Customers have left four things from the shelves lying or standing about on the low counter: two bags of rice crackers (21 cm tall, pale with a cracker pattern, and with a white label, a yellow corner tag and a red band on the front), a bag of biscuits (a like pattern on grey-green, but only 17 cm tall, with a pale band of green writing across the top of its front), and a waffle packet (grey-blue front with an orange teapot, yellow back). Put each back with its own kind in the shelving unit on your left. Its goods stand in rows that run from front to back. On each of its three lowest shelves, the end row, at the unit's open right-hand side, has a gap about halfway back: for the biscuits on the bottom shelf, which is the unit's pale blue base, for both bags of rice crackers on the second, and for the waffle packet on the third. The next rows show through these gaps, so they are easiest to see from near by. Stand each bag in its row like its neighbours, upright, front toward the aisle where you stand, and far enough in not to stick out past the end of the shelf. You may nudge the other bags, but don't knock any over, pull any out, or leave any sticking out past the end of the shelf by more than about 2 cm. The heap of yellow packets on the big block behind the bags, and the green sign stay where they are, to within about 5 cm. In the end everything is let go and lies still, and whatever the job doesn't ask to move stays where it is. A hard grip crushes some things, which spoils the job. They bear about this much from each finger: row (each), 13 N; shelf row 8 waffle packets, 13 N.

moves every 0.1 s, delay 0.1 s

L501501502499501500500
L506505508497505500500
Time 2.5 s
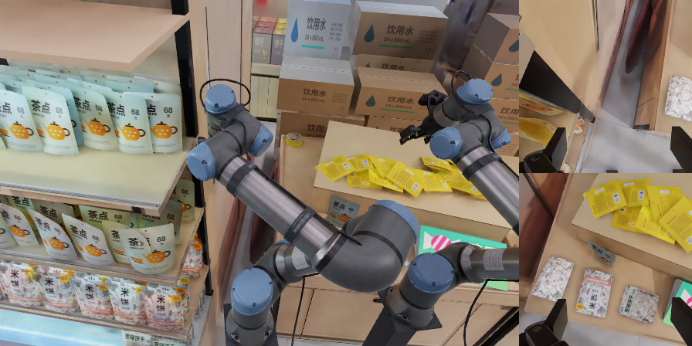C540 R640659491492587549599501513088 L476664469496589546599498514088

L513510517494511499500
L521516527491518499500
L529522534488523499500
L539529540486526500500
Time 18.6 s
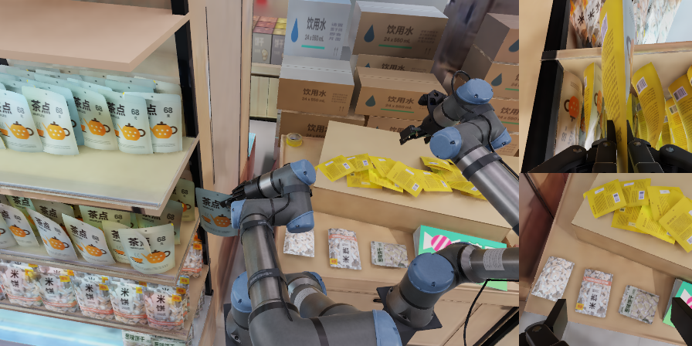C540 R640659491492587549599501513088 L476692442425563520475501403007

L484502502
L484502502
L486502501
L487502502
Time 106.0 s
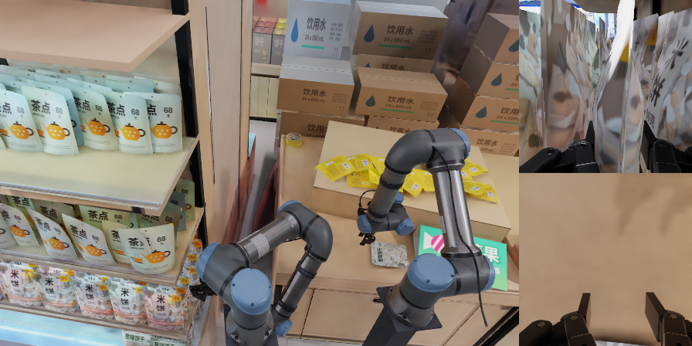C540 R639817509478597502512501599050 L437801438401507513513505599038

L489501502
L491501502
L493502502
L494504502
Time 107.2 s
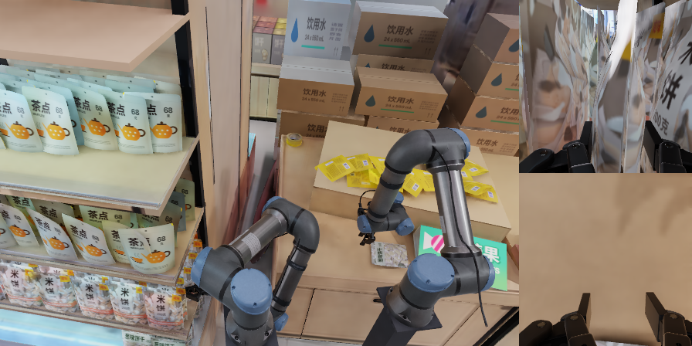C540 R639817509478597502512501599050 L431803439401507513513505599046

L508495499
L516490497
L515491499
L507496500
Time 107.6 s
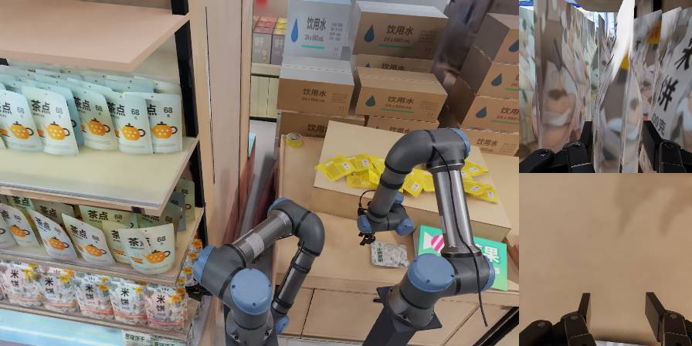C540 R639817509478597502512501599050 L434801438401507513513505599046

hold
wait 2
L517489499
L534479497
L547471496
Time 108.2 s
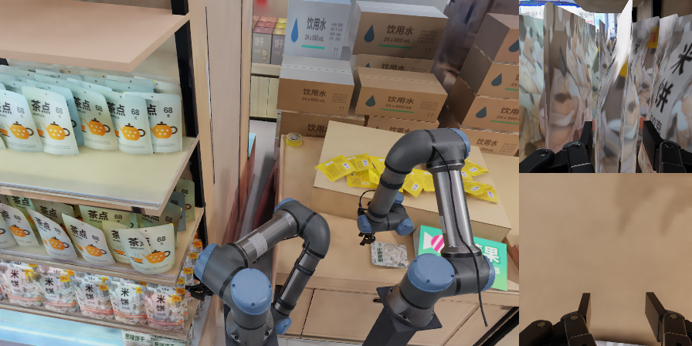C540 R639817509478597502512501599050 L440797438401507513513505599046

L546472495
L546471495501500500514
L546472495501500500514
L534479498502499497513
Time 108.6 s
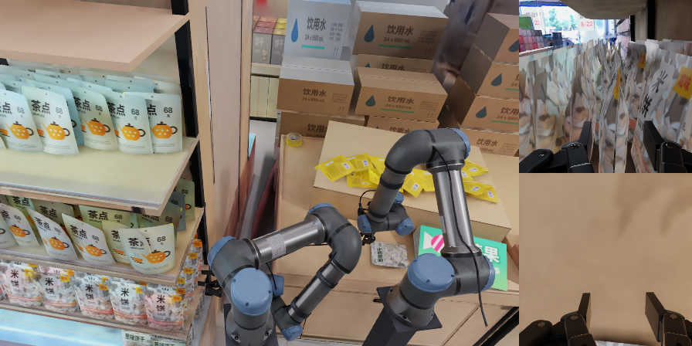C540 R639817509478597502512501599050 L455788436401507513513505599053

L522488502503498494500
L513493504504497492500
L514493504504496492500
L513493503503496493500
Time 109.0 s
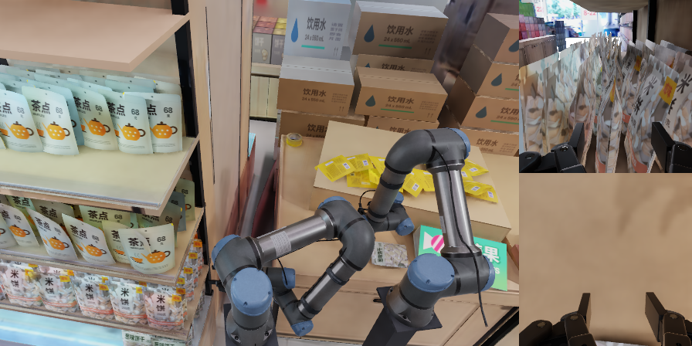C540 R639817509478597502512501599050 L464783436401513511511500599060

L517487506506494489500
L521481508508493485500
L522474509511492481500
L519473508510492482500
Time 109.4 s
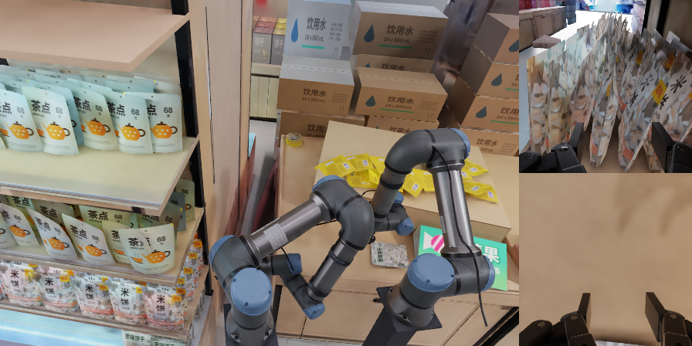C540 R639817509478597502512501599050 L470778438404528505503491600060

L514470507511491482500
L511469506511491482500
L506468504512491482500
L503468502512492483500
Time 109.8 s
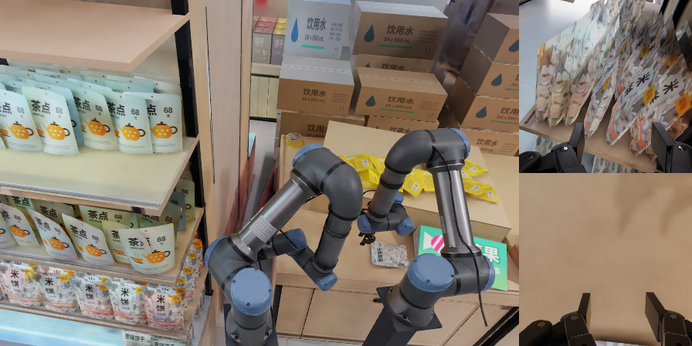C540 R639817509478597502512501599050 L476767441413549501488478597060

L499468500512492483500
L497468498512492483500
L497480498508494489500
L499491499503498496500
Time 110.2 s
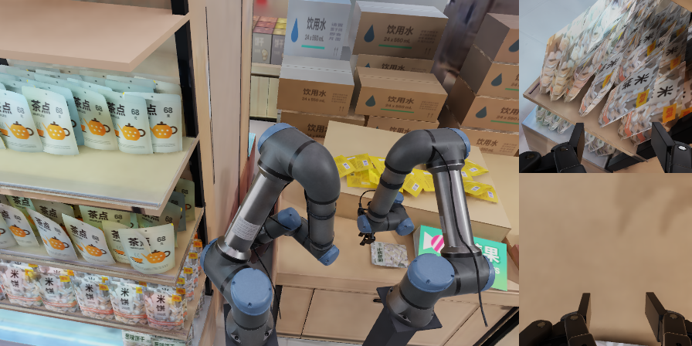C540 R639817509478597502512501599050 L475754441427568501471468590060

L500500499
hold
hold
hold
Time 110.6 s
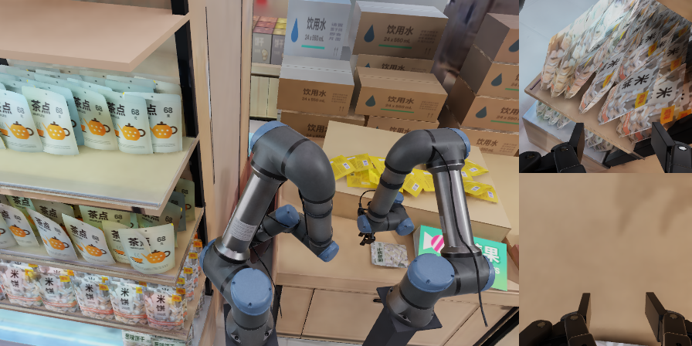C540 R639817509478597502512501599050 L475754441427568501472468590060

hold
R500500499500501500500
R503500497500504499500
R506501495499508499500
R510503492497513498500
R513504490496517498500
R516505487496520498500
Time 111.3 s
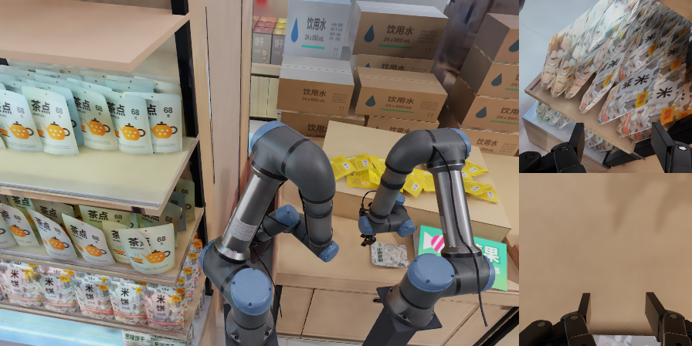C540 R642817507480598503526503596050 L475754441427568501472468590060

R518505485496523497500
R520505483495526497500
R521505481495528497500
R522505480495529497500
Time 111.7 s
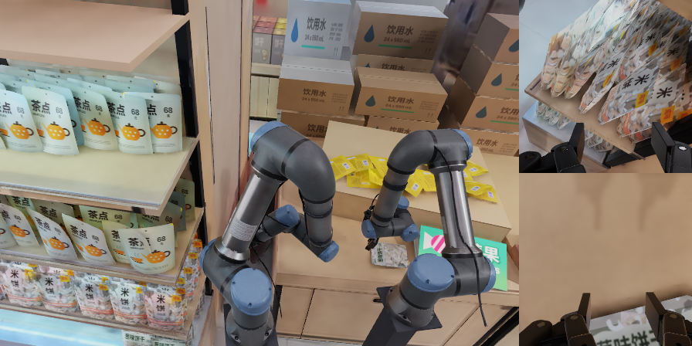C540 R648818502484599503551506586050 L475754441427568501472468590060

R522505479495531496500
R523504478495532496500
R523504477495533496500
R523503477496532497500
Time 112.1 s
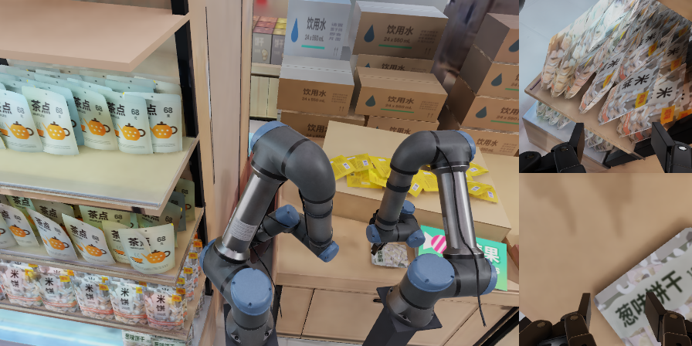C540 R656820494489599502581508559050 L475754441427568501472468590060

R521503477496532496500
R520502478497531496500
R519502479497530496500
R518501480498528497500
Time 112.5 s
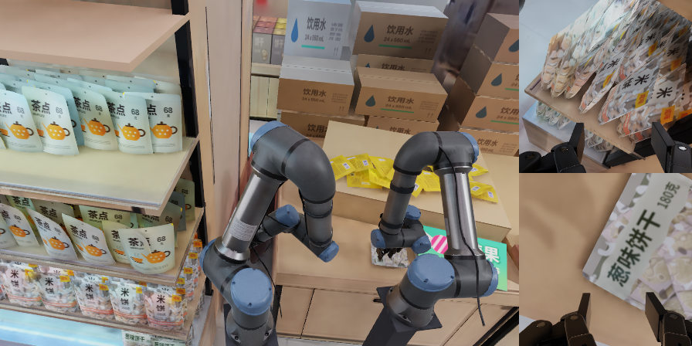C540 R663820486494600501598505521050 L475754441427568501472468590060

R516501481498525497500
R514500482499522497500
R512500485499519498500
R509500487499516498500
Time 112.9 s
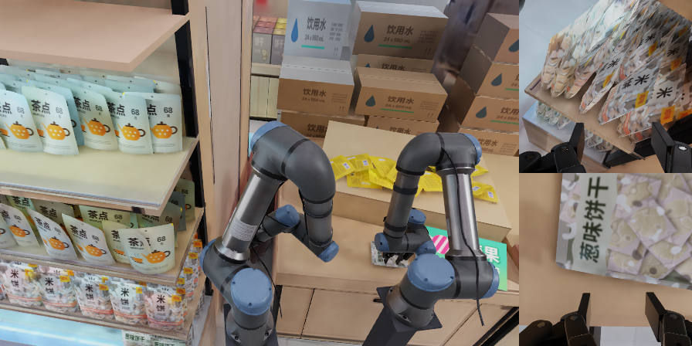C540 R669820479498600500599502490050 L475754441427568501472468590060

R507500491499512499500
R504500494499507499500
R502501497500503500500
hold
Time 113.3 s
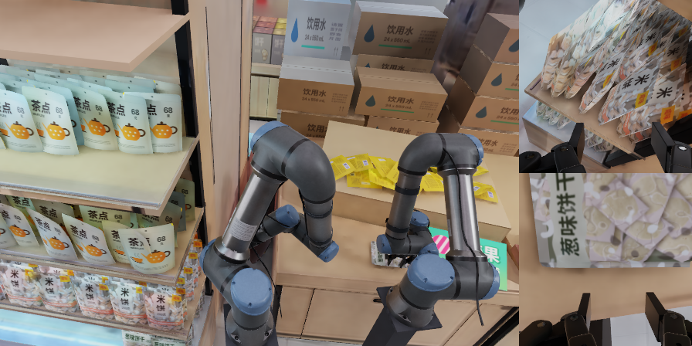C540 R671820476500600500597500476050 L475754441427568501472468590060

hold
hold
hold
R500506499500500500538
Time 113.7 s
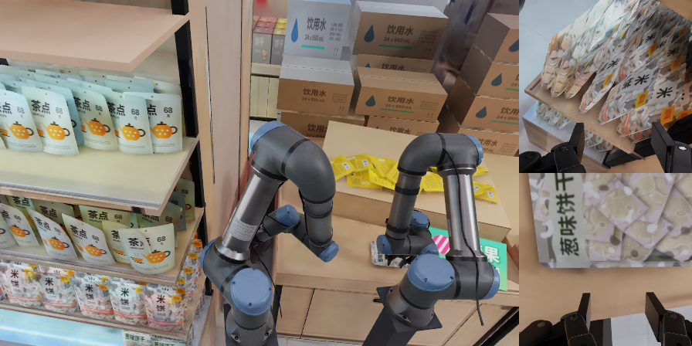C540 R671820477500600500597500476050 L475754441427568501472468590060

R500512500500500500538
R500516501500500500536
R500517501500499500522
R501517501500499500508
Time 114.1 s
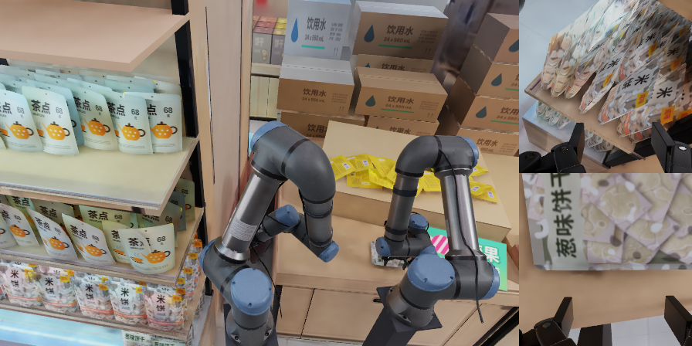C540 R671824476500600500597500476083 L475754441427568501472468590060

R501513501
R500513501
R500514501
R500517501
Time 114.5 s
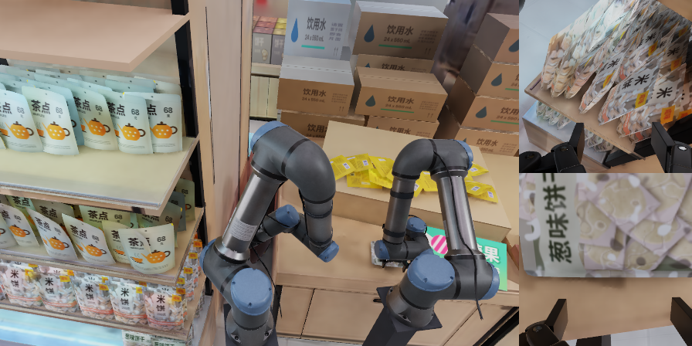C540 R672830476500600500597500477087 L475754441427568501472468590060

R500516501
R500516501
R500513501
R501507505
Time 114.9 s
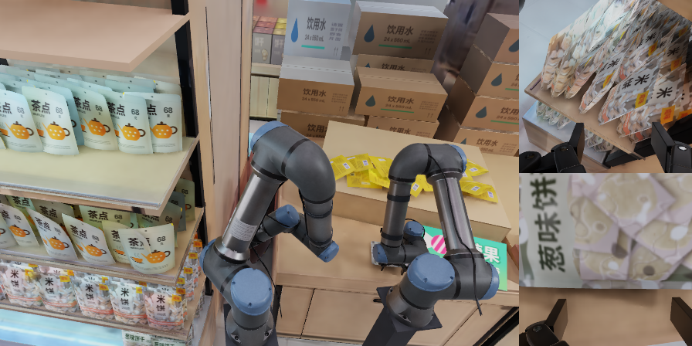C540 R672836476500600500597500477087 L475754441427568501472468590060

R502502509
R506500511500493500500
R510499511500487500500
R511499508500486500500
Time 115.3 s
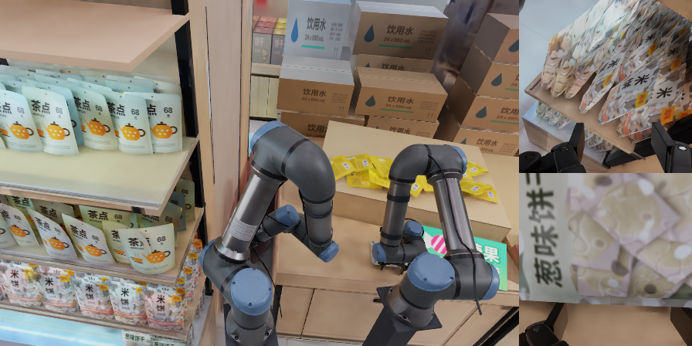C540 R673837479500600499598500481087 L475754441427568501472468590060

R511499509501486500500
R512499509501484500500
R509499508501487500500
R509499508500487500500
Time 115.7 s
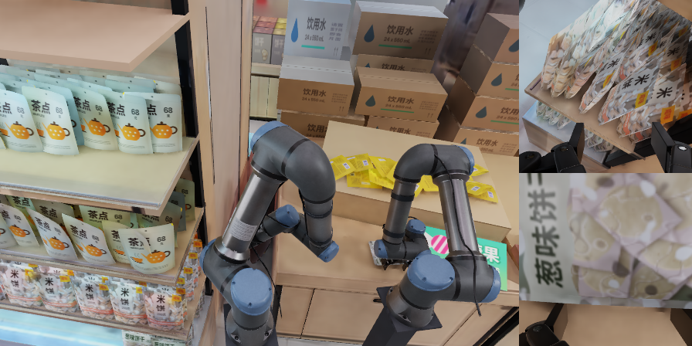C540 R677837481500600500600500500087 L475754441427568501472468590060

R510500510500485500500
R509499509500487500500
R508499509500487500500
R508499511501485500500
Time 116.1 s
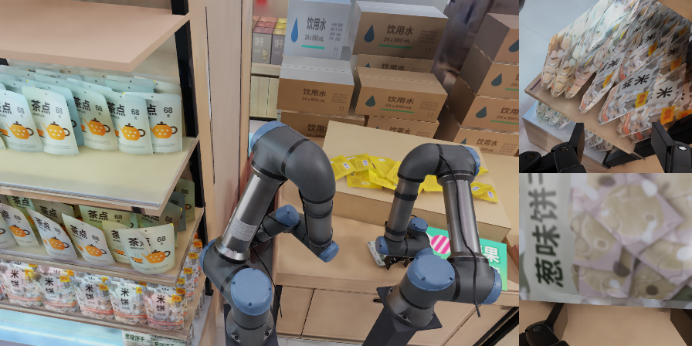C540 R680837484500600499599500517087 L475754441427568501472468590060

R508499510501487500500
R507499510501487500500
R508499512500485500500
R507499512500487500500
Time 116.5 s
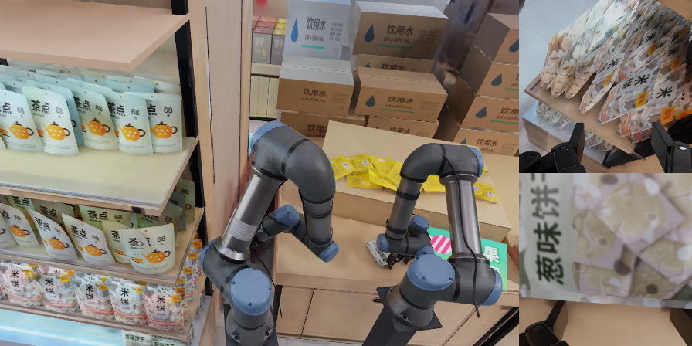C540 R684837488500600500593500537087 L475754441427568501472468590060

R506499511500487500500
R506499512500485500500
R505499512501487500500
R505499512501487500500
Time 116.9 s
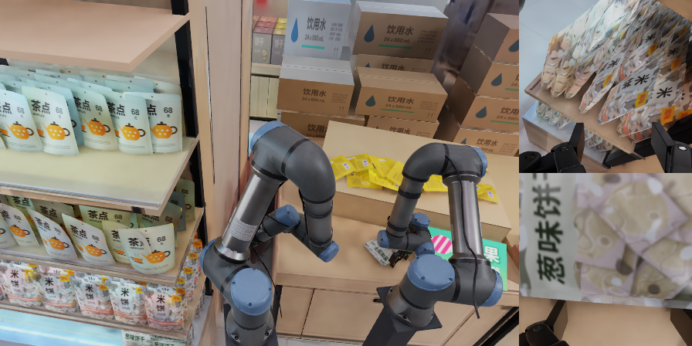C540 R686837491500600499586501551087 L475754441427568501472468590060

R505499513501485500500
R504499512500486500500
R503499513500487500500
R503499514500486500500
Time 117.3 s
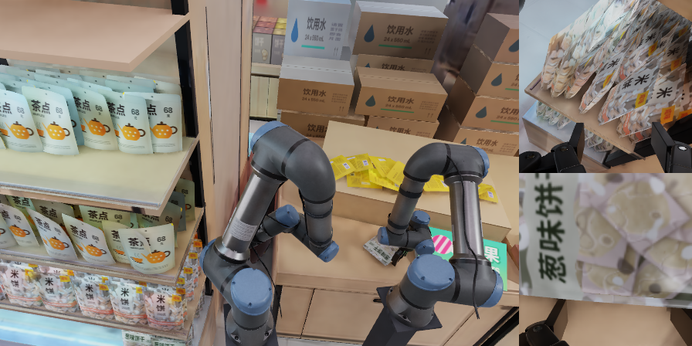C540 R687837495500600499577501564087 L475754441427568501472468590060

R503499513501487500500
R502499512501487500500
R501499514500485500500
R501499513500487500500
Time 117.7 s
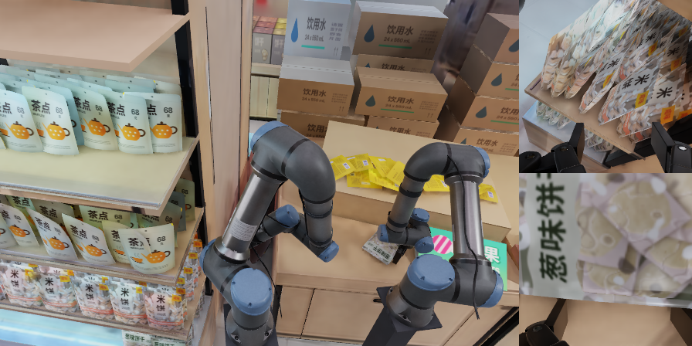C540 R688837499500600500564500576087 L475754441427568501472468590060

R500499513500487499500
R500499514501485499500
R499499513501487500500
R499499512500487500500
